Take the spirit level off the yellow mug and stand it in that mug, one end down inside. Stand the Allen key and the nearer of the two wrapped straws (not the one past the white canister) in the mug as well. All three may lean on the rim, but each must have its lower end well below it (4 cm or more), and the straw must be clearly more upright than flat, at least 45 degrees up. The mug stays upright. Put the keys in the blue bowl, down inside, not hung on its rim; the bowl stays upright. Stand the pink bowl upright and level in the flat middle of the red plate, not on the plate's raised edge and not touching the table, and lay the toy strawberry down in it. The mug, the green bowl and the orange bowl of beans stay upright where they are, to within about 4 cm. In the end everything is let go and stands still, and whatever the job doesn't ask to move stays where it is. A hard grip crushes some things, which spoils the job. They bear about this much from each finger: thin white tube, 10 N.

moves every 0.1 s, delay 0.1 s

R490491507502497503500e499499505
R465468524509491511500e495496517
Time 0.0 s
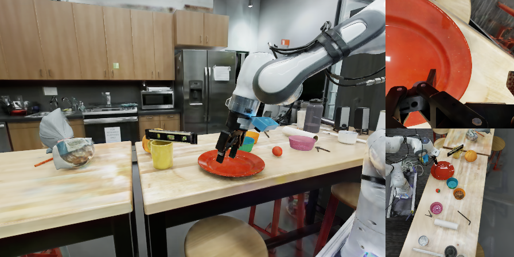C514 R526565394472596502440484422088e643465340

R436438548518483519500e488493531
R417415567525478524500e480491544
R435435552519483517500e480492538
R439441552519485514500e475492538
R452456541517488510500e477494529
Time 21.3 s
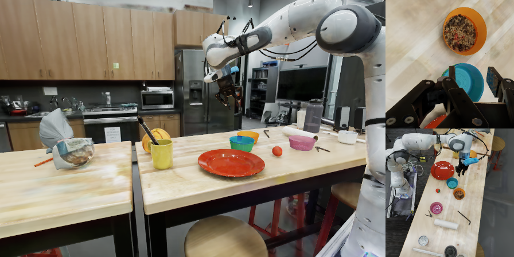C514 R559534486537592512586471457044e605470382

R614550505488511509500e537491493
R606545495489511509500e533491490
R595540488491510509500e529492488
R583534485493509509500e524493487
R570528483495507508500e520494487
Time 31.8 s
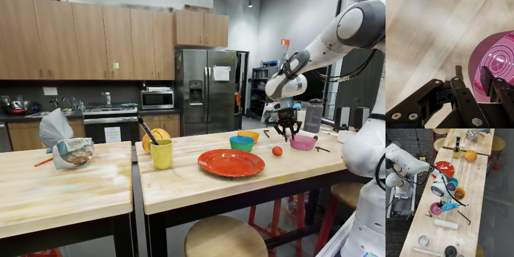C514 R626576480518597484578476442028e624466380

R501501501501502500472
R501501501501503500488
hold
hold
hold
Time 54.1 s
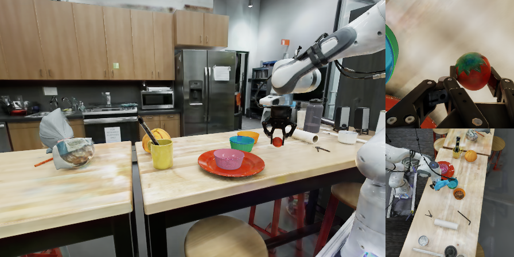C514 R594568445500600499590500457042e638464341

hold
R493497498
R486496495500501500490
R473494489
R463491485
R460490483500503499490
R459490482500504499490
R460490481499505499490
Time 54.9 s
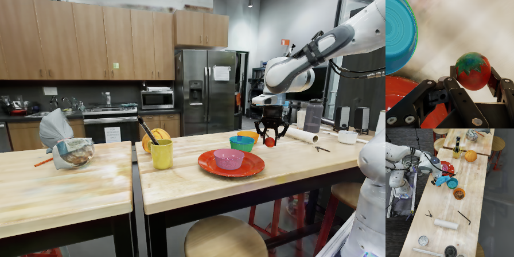C514 R582566441498600500590501457042e638464341

R460490481499505499490
R473492486499504498490
R472492486499504498490
R469492485498504498490
R462491482498504498490
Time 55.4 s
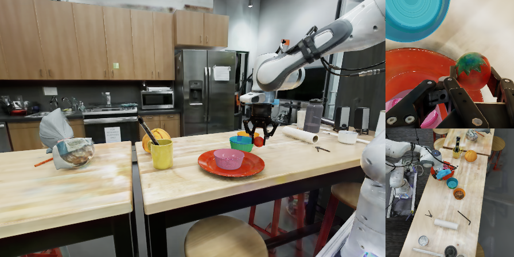C514 R568564435498600501589502455042e636464342

R471493486498504498490
R470494486498504498490
R468495485498504498490
R462494483498504498490
R471495487499504498490
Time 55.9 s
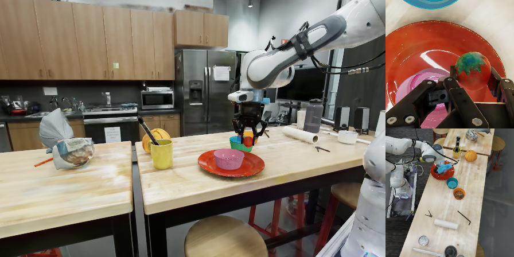C514 R555562430498600501588502453042e634463344

R470498486499504498490
R468501485498504498490
R465502484498504498490
R465513485499504498490
R468524488499504498490
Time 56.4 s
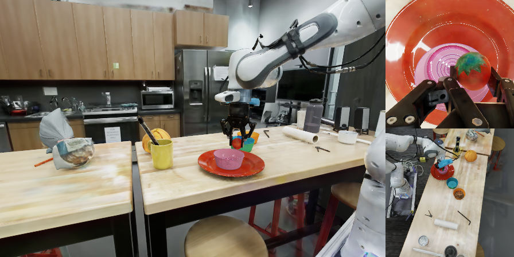C514 R542562424498600500587502452042e629462347

R479533494499504499490
R489537498499503499490
R497530501
R501521501
R503510500
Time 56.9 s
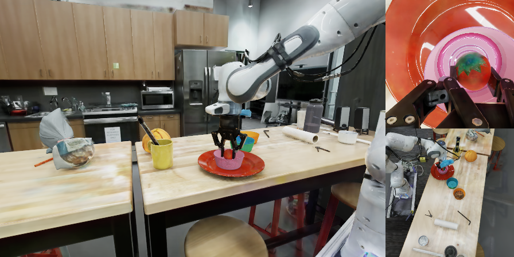C514 R535573421499600498587500451042e623462354

R503503500501503500490
R504500500502503500515
R504500499502503500515
R505500499501502500515
R505500499501502499511
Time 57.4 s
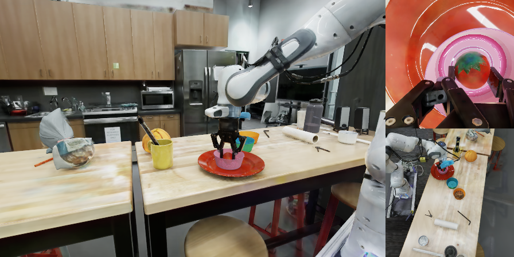C514 R535575422499600498587500450051e622462355

R505499499
R504498499
R503498500
R503497500
R503497500
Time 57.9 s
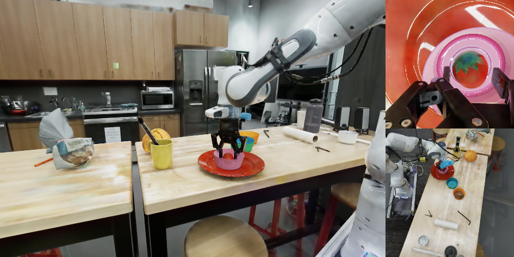C514 R535575421499600498586500449057e622462355

R503498501
R503498501
R503495501
R502492502
R502481501
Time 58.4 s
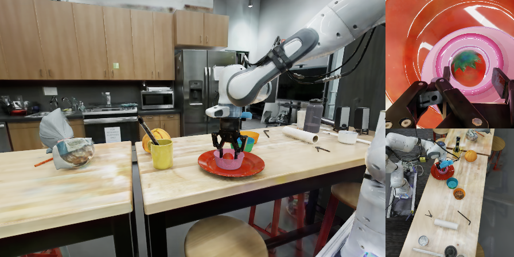C514 R535574421499600499586501449057e623462354

R502472501
R503461502500502499500
R504454503500504499500
R508450505499508500492
R511449506499512500492
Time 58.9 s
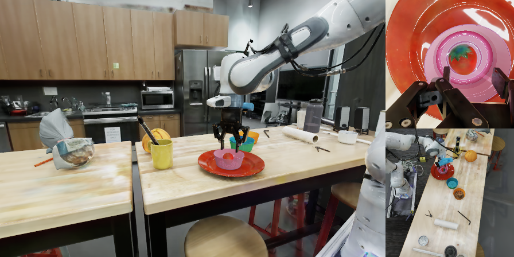C514 R537563421499600501585501447057e626462349

R511458507498511500492
R508467505498510500500
R504481504498506500500
R500491502497503500500
R498497502497501500500
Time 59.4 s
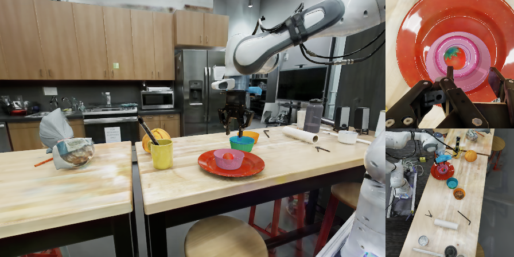C514 R540550422499600502578502437049e631463344

R498498502497501500500
R497498502497500500500
R497498502497500500500
R497498502497500500500
R496499502
R495501501
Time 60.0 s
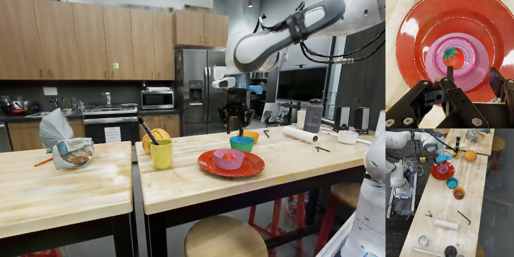C514 R541549422499600501577501436049e631463344

R495503501
R495503500
R497502500
hold
hold
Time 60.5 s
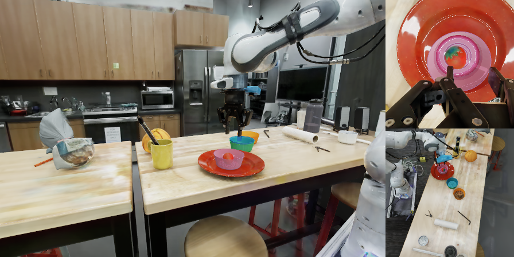C514 R540550423499600499577500436049e629462346

hold
R501499499
R502499499
R502499499
R502499499
R502499499
R501499499
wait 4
R505500504500503500500e501500498
R516503517500511500500e499500499
R533507536500523500500e497500501
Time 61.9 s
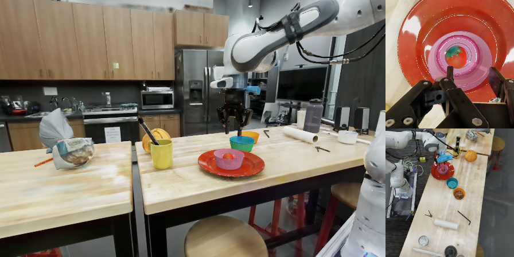C514 R540550423499600499576500436049e629462346

R555513556500537500500e495500502
R577518571500550500500e493499505
R598523578501560499500e492499507
R616527578501568499500e491499509
R584523554501549498500e493499509
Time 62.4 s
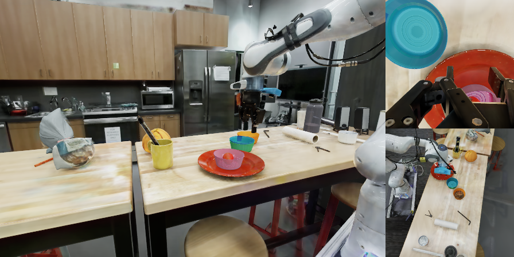C514 R566553446498600498532499405049e628462347

R594525548501552498500e493499511
R607527542501559497500e494499514
R632530537501569496500e495499515
R603525526501551496500e496499513
R605525515500550496500e497499514
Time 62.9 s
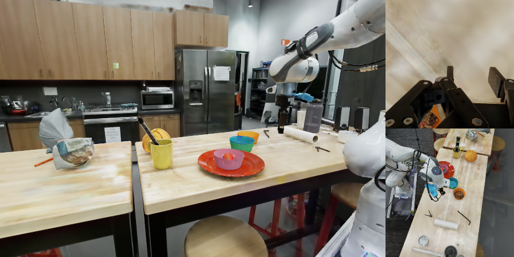C514 R608559463496600500458498409049e626462348

R603525505500552496500e499499514
R611525497500556495500e500499514
R608525490499552496500e501499513
R588522487499543496500e502499512
R558518491499530496500e502500511
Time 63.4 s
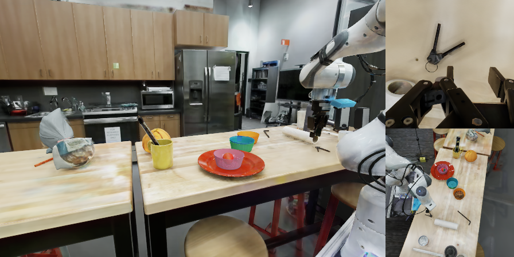C514 R649565462496600501411497455049e625462350

R530514498499517495500e501500510
R512511503499508495500
R505509505499504495500
R505509505499502495500
R505509505499501495500
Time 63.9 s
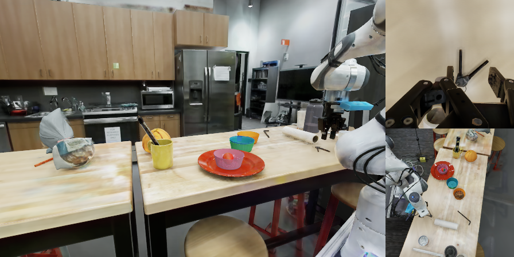C514 R659567459496600501404496473049e626462351

R506509504499501495500
R504508504499501496500
R503506503
R502503501
hold
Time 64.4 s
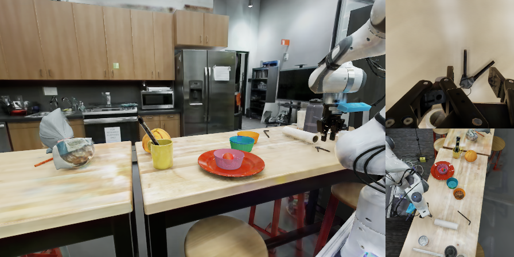C514 R660569460500600500403500474049e626462353

R501498500
R501498500
R501498500
R500498500
R500498500
R500498500
R500498500
R500498500
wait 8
R499506498500500501480
R499512498500499501480
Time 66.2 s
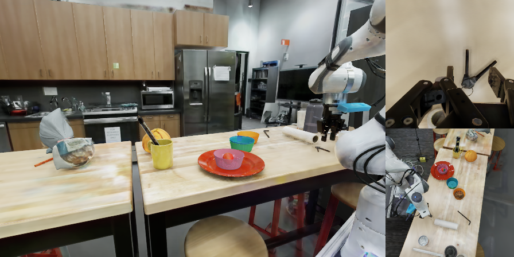C514 R660569461501600501403501474049e626462354

R499524497500499501480
R500534498501499501495
R500536499
R500534501
R501525502
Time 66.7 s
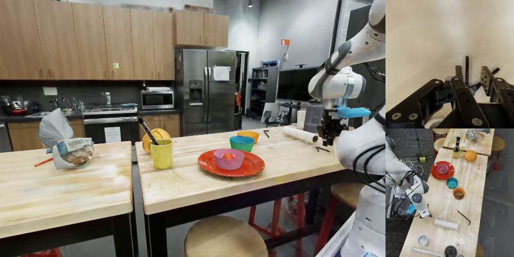C514 R660576460501600501403501474029e626462355

R501518503
R501512503
R501510502
R501509502
R500510502
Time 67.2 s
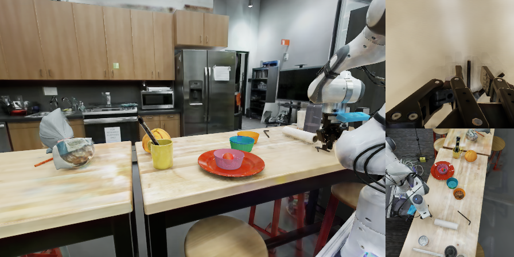C514 R660579460501600501403501474029e627462357

R500510502
R500510502
R500509502
R500509502
R500508502500499501472
R500506501500499501472
R500503501500500501472
R500501500500500501488
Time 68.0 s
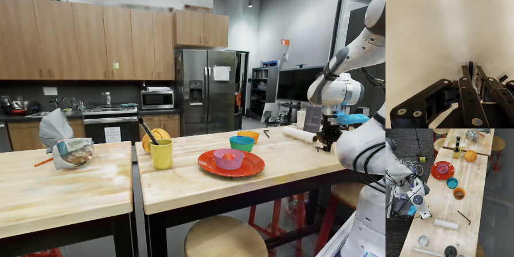C514 R660581460501600501404501473011e627462358

R499501500500500501492
R499501500500500501492
R499501500500501501492
hold
hold
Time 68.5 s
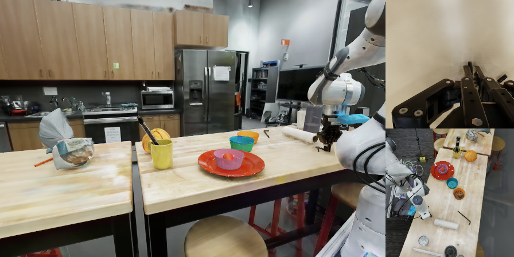C514 R660581460500600501404500473009e627462358

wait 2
R499497500
R499492500
R496480500
R494467500
R492461500
R490458500500501500492
R490465498
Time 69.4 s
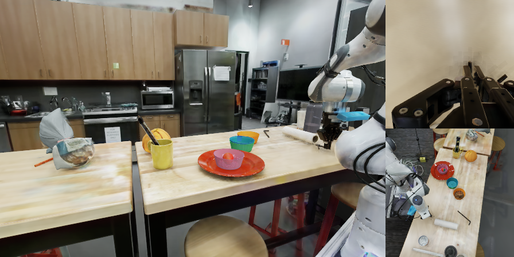C514 R660577461499600500404499474009e627462358

R491474497
R492481496
R493485496
R493486496
R493486497
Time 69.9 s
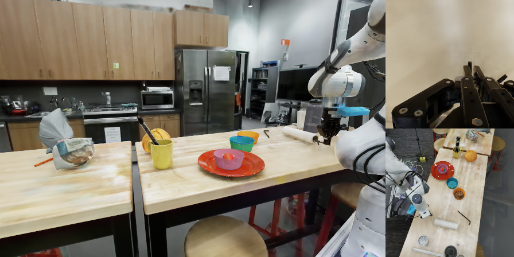C514 R659573461499600500404499473009e626462355

R494486497
R496489498
R499494498
hold
R502503500
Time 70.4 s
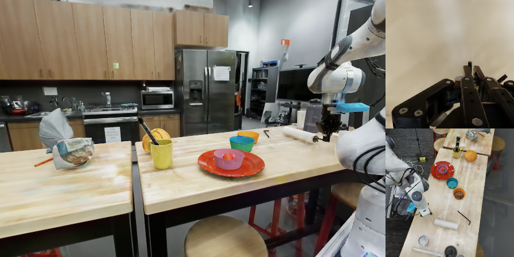C514 R657569460499600501403500474009e625462352

R502504500
R502504500
R502504500
R502504500
R502503501
R502502501
R502502502
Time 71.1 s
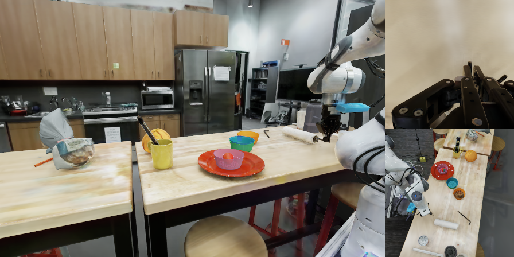C514 R657569460499600501403499474009e625462352

R502502502
R502502502
R502501502
R502500502
R502499502
R502499501
R502499501
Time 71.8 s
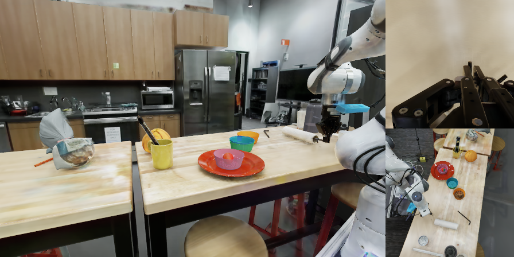C514 R657570460499600501403499475009e625462352

R502499500
R494498500
R486498501
R471496501
R458494501
R453493499
R449492496
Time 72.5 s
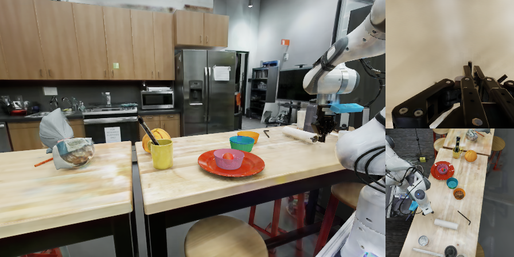C514 R651570462500600500403500475009e625462352

R448490493501501501492
R447489491
R445489489
R444489488
R444490488
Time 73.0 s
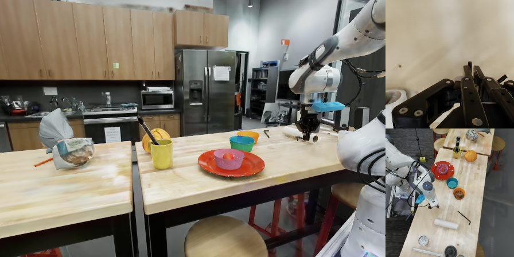C514 R634568464502600501403502475009e623462351

R444490488
R444490488499502503492
R445490488499502503492
R446489489
R446488491
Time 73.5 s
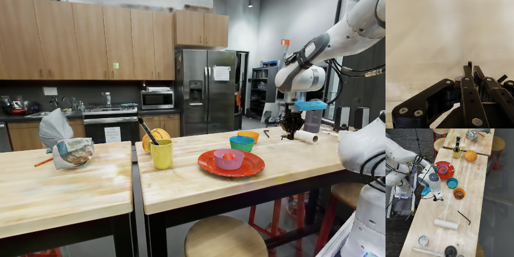C514 R615567463502600502403502475009e621462349

R446487491
R446488492
R445489493
R445491493498501502492
R445493494498501502492
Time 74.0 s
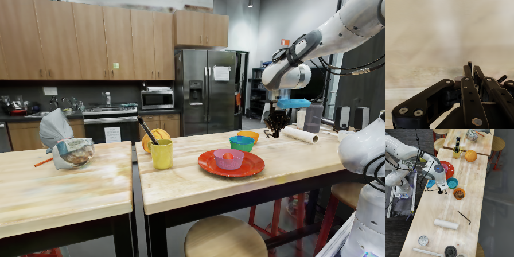C514 R597564463502600503403503476009e619462349

R444495496497501503492
R444497497497501503492
R444499497496501503492
R444501497496501503492
R448503497496501503492
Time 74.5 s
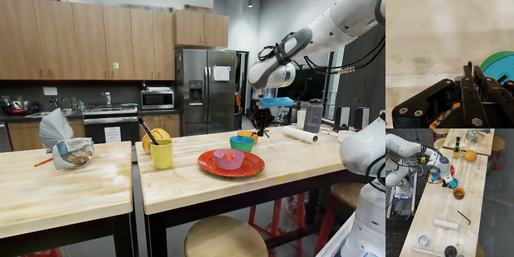C514 R578562462502600504403503477009e617462352

R456513497496501502492
R463523497497501502492
R475531499
R485536500
R493530499
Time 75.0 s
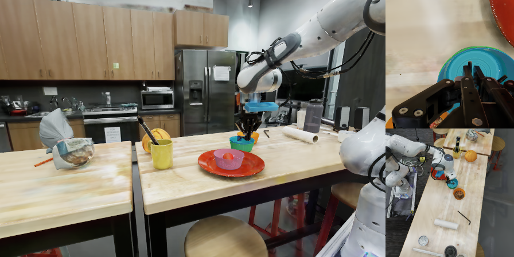C514 R564568462500600502403500478009e616463359

R497523498
R499512496
R499505496
R499501496500500499514
R499501496500500499512
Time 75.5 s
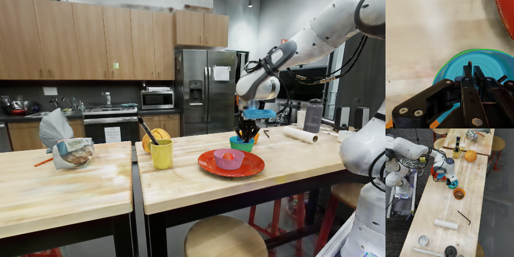C514 R564575463499600501402499478009e616463365

R499501496500500499512
R499501496
R499501496
R500501496
R501500497
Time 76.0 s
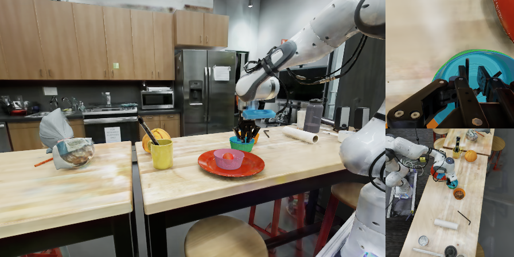C514 R563575462500600501402500478021e616463364

R501500498
R501499499
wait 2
R501494499
R501490499
R501478499
R501467499
R502456500501502500500
R502451502501503501500
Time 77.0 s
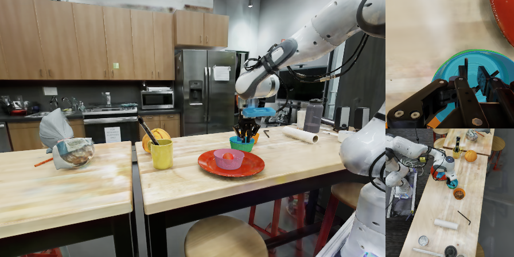C514 R563571462501600501402501478021e616463363

R503457503500505501534
R503465502500506502534
R501478501499504502533
R499488500498503503521
R499494499498501503508
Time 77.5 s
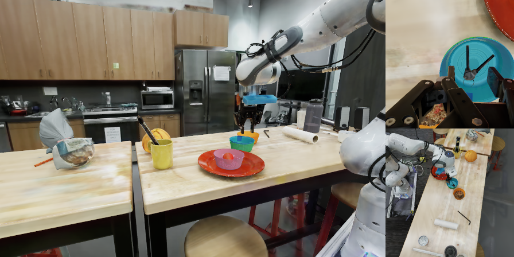C514 R565559463502600504402503482050e616462357

R498495499498501503500
R498495499498501503500
R498495499498501503500
R498496499498501502500
R499496499
R499498500
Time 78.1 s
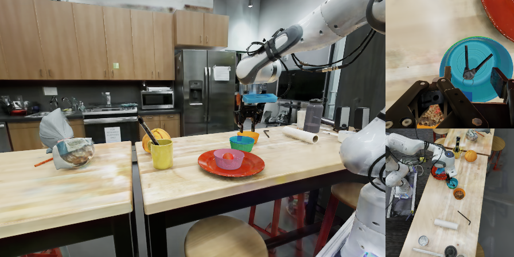C514 R564558463501600503401501484054e616462357

hold
hold
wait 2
R502499507500499501500e501500505
R504495524500501503500e503501518
R511491550500505506500e506503539
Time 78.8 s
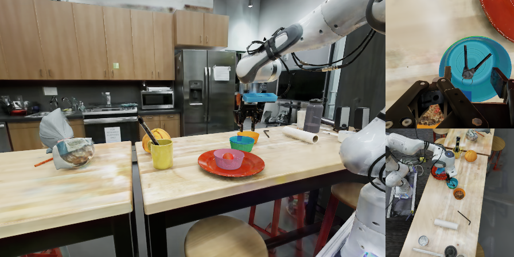C514 R565557464500600502401501484054e617463359

R521492580500508508500e509507563
R535500606499511509500e511514587
R552515624499513506500e510525604
R537522595498510503500e505523586
R549532598498510499500e505532588
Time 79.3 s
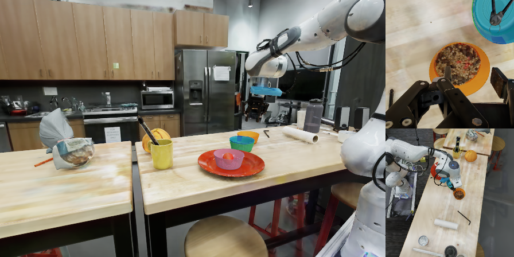C514 R579552492490599505401490497054e620465375

R563536597500511495500e504539585
R581539600501513492500e504546583
R586542592501512489500e503550577
R573541575501509488500e500548566
R546532553500505490500e497539549
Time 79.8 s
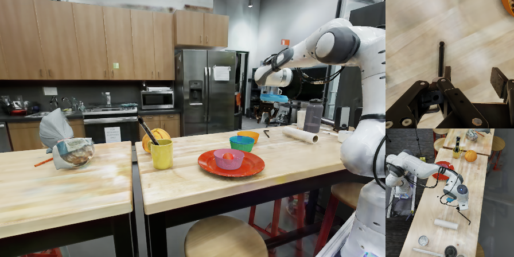C514 R609563525493600507401492514054e624476401

R519520532500502492500e495526531
R503509518500500494500
R497504509500499494500
R498503505500500495500
R500505504500500495500
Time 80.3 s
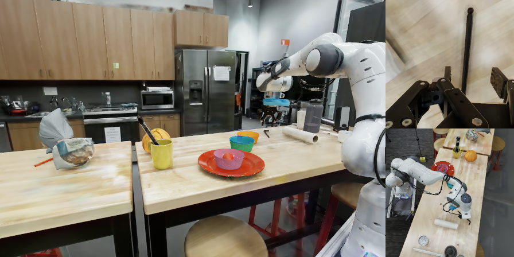C514 R617569535497600508402496517054e624484411

R501506504500500495500
R500507504500501496500
R499506504500501497500
R499504503
R500502503
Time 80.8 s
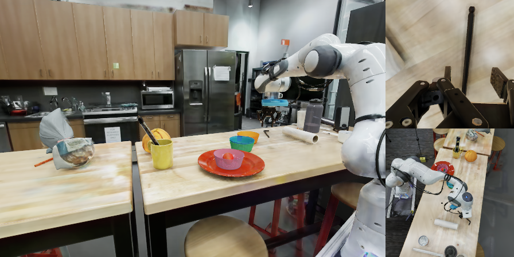C514 R616570535501600507401500517054e623484411

R501500502
R501499501
R501499500
hold
hold
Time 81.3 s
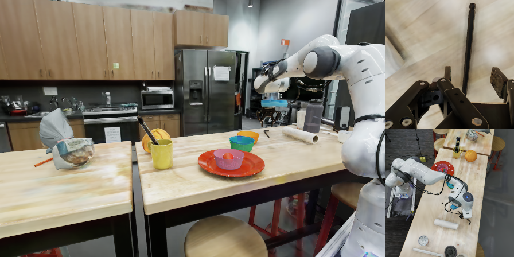C514 R617570536502600508401501517054e623485412

hold
R501504505500500500472
R502509512500500500472
R503518521500500500473
R504527529500500500488
R504530526
